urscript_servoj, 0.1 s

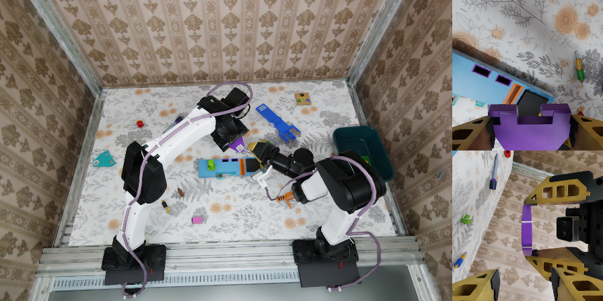R joints 17 101 18 79 -35 -109, 319 -90 142, 58 81 -5, -22 22 95, 41. L joints -46 123 115 -64 1 -78, 354 -30 145, 21 -21 -95, 54 -79 29, 55. Camera -138 -9 939, 49 1 -87, -3 -100 -2
servoj([0.3032, 1.7617, 0.3210, 1.3869, -0.6071, -1.9051]) # right
rq_move(143) # right
servoj([-0.8038, 2.1418, 2.0107, -1.1252, 0.0099, -1.3578]) # left
rq_move(104) # left

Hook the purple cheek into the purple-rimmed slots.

servoj([0.3158, 1.7769, 0.3385, 1.3826, -0.5831, -1.9010]) # right
rq_move(144) # right
rq_move(139) # left
